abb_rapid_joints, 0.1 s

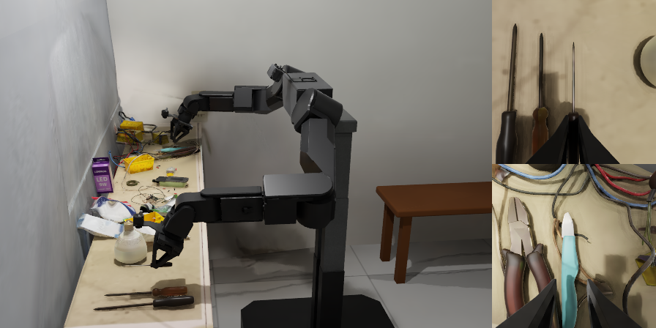R joints -23 65 16 -68 -57 31 57, 560 -562 60, 48 5 -88, 32 -94 12, 32. L joints 30 -66 -32 83 69 5 -59, 584 504 66, 48 0 -88, -1 -100 0, 10. Torso joints 66. Base. Camera 484 1768 787, -9 -93 -34, -99 10 0
T_ROB_R: MoveAbsJ [-22.9,65.2,16.2,-68.4,-57.0,31.5,57.0], vmax, fine, tool0;
T_ROB_R: g_MoveTo 31.7;
T_ROB_L: MoveAbsJ [29.7,-65.6,-31.7,82.6,69.1,5.3,-58.8], vmax, fine, tool0;
T_ROB_L: g_MoveTo 9.7;
Set_torso [65.7];
Set_base [0.0,0.0,0.0];

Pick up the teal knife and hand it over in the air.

T_ROB_R: MoveAbsJ [-23.2,64.0,16.8,-67.2,-55.8,31.8,56.0], vmax, fine, tool0;
T_ROB_R: g_MoveTo 33.0;
T_ROB_L: g_MoveTo 0.0;
Set_base [0.0,-0.1,0.0];
